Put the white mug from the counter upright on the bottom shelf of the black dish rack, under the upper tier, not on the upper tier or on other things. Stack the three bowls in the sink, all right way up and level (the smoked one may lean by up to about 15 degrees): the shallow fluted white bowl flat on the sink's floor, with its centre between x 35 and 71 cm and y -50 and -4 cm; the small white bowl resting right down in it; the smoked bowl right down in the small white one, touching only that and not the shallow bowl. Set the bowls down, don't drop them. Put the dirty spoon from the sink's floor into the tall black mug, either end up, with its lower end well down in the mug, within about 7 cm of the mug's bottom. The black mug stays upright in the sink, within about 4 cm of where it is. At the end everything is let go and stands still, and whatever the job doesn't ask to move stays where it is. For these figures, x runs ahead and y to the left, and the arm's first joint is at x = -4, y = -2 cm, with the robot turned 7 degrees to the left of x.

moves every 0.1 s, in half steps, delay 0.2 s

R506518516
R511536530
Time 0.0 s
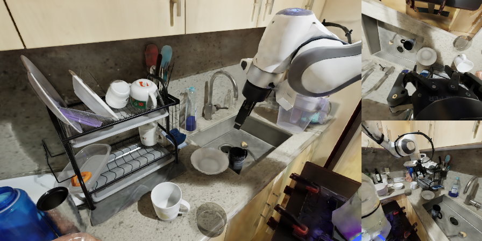C531 R550584385488596525445514418087e655489308

R508558547500496500500
R505572562500494500500
R499580570501492498500
R496562558501492498500
R491564557501490498500
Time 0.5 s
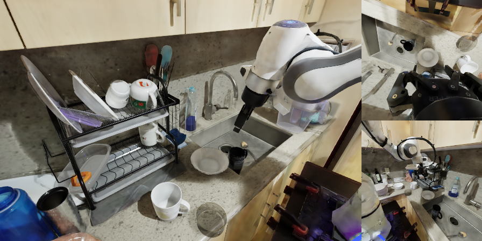C531 R552591389488596524445514418087e652487311

R490564559501490498500
R490572566501488498500
R490560559501490498500
R489562564501488498500
R486564568501486498500
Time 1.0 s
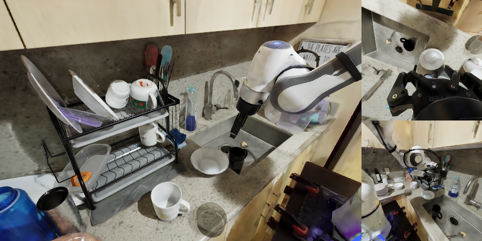C531 R552604398488597523448513416087e642485321

R484570574501484498500
R485558566501486498500
R489562568501484498490
R491564572501480498490
R493570579501478498493
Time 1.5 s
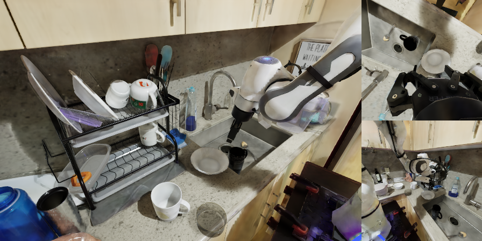C531 R551616406487597521453513412086e631486332

R493558569501482498500
R498560572500480497494
R504560574498474499494
R509562580497470498494
R506548568498476499500
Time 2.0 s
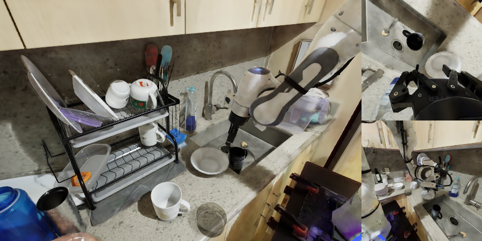C531 R552627416487597519464513408074e622489344

R513544568498470499495
R521542567498464499495
R520534561498466499495
R535532564500460497495
R544530566498454496495
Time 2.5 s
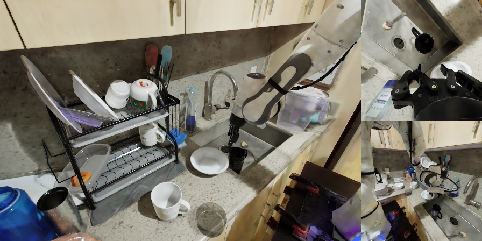C531 R558637427487598514482511402066e618493355

R531520549498464496500
R540518548498462496496
R545516547496456495500
R557516548496448492492
R566516552496446492500
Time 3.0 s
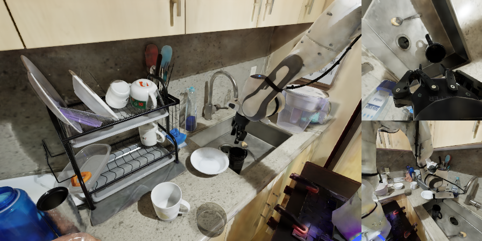C531 R567642436487599510507511401058e620496363

R570520550499444492493
R570522547499444492500
R568526543500442490493
R568530543500440490500
R565534544503440490494
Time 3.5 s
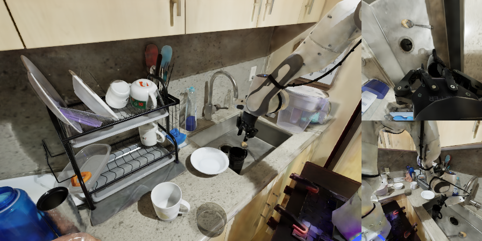C531 R581645443490599506539509408048e624499369

R563540542503440490500
R561546541503442490500
R560550543504442491500
R559556544506442492500
R558560546507442493500
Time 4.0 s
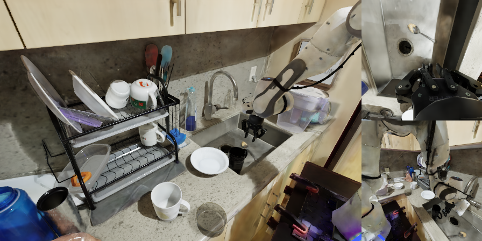C531 R594652449495600504569506428042e629502375

R554566545509442494500
R552568544509440494500
R546570542510440493500
R543572543512442494500
R537572541512442496500
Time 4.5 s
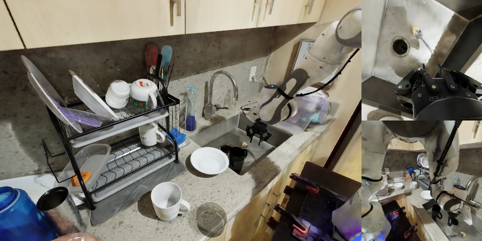C531 R605663453499600505590503457042e632509384

R532572538512442496500
R529570535512442496500
R524564532512448496500
R516552529511458498500
R510544527510462500500
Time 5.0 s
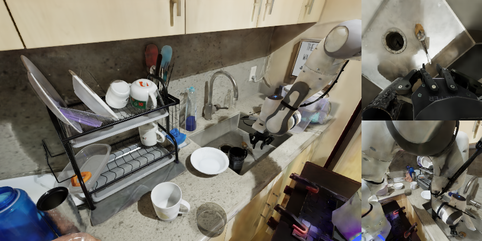C531 R612677457499599510600501494042e635519392

R505536523508466499500
R504530522508470499500
R505524521507474500500
R505520521507478500500
R503520520507480500500
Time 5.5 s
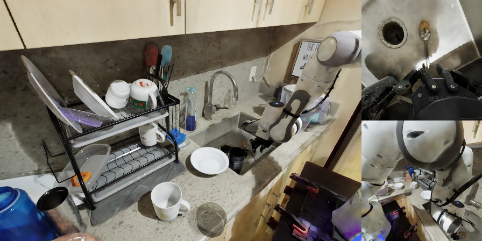C531 R613683458498599513599501511042e635525396

R504520518509480501500
R503520517507480500500e514528515
R503516517507484500500e514522512
R503510517506490502500
R502504518506496502500
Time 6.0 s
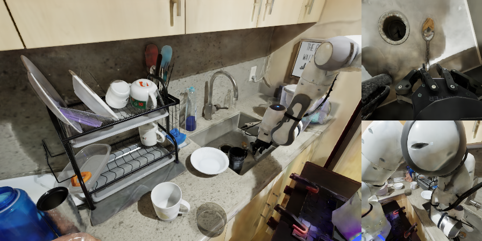C531 R614687458497599514597500524042e636528398

R498502516
R498500513
R498500513
R500500510
R500500507
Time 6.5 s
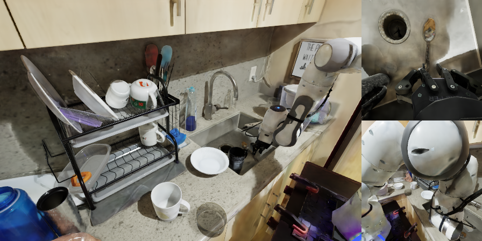C531 R614688459496599516597500526042e637530399

hold
hold
hold
hold
hold
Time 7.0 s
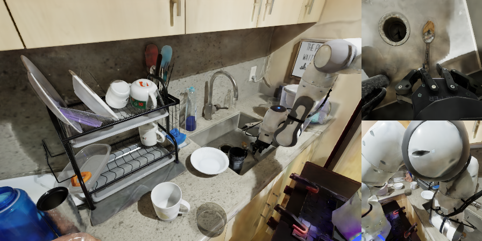C531 R614688460495598517597500526042e637530399

R493518493498502499495
R489534487498504499495
R488536489
R489540492
R494538498
R499532502
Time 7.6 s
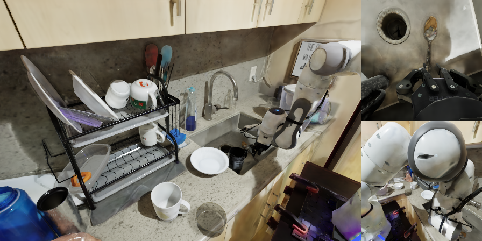C531 R613691459496599516597500525036e634533400

R502526504
R502522504
R499520504
R499520504
R499526502
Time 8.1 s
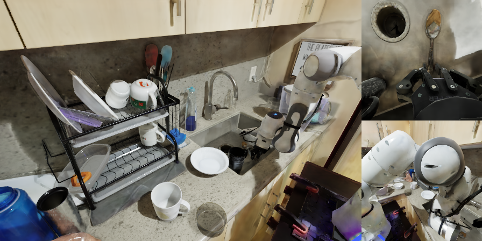C531 R612696458496599516597500525037e632537402

R500532500
R500532497
R501532496
R499532494497502500463
R499532494497502500463
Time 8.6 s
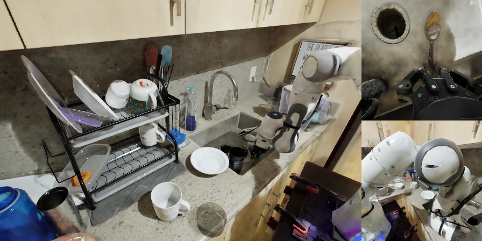C531 R612696459496598517597499525037e631537402

R499532494497502500466
R494534488496502502476
R492528484496502502485e501520508
R492528484496502502485
R492528484496500502485
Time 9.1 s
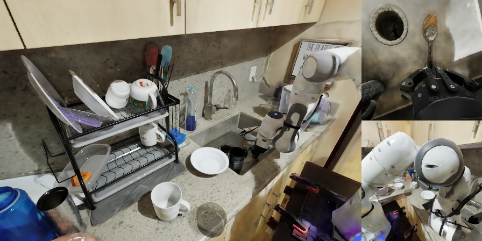C531 R613696460497598518597499524015e631537402

R492528484
R492528484
R492528484
R492528484
R492528484
R492528484
R492528484
R492528484
R492528484
R492528484
R492528484
R492528484
R496488492497500500490
R500448500500500500490
R498424496491506499490
R501400496483514496490
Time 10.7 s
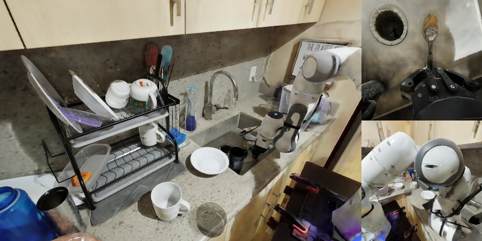C531 R613696460497598518597499524015e632537402

R502380484473522493490
R502368472464528492490
R496368453457530494490
R490372439455530495490
R490376431454530499490
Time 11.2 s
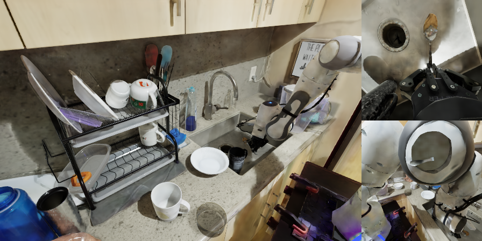C531 R610684462500600507599499511015e641528398

R491378430456530500490e539434449
R496378436456530503490e541442453
R500376441457532506490
R501376444457536509490
R495374445459536510490
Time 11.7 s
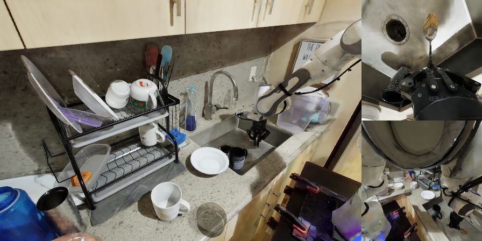C531 R607665454500598481599498489015e647518391

R484374442457536512490
R477372442459534513490
R466374441458532517490
R457374440457532519490
R444376438458530522490
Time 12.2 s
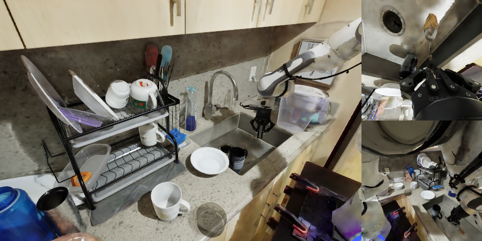C531 R605647447487590459594498465015e652514387

R434378438457530523490
R420382436457528526490
R413384436458526529490
R414394439461522531490
R416402443462520532490
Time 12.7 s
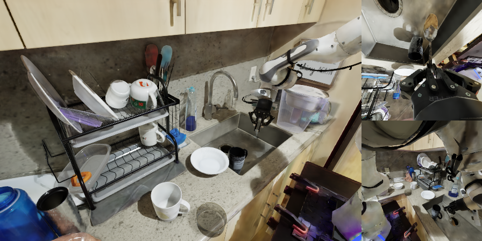C531 R592629438464573442583497444015e654512385

R430418453469516527490
R426426452469516530490
R421432449467518533490
R436440455472514529490
R444456455472514532490
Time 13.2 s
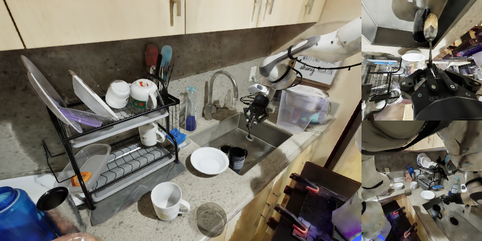C531 R579620432448557437576496435015e655513385

R447466457471518534490
R459486464476516530490
R472506473481512526490
R483524483491506520490
R488532489498504516490
